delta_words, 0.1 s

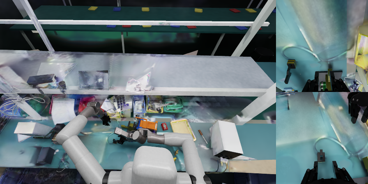R -156 1087 383, -68 71 20, 28 0 96, 32. L -253 1084 521, 32 94 -7, 21 0 98, 24. Camera 1192, 1 77 63, 100 -1 0

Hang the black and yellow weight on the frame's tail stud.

R left 1 down 3 near 6 ccw 1 close 1 L tipaway 0 open 1
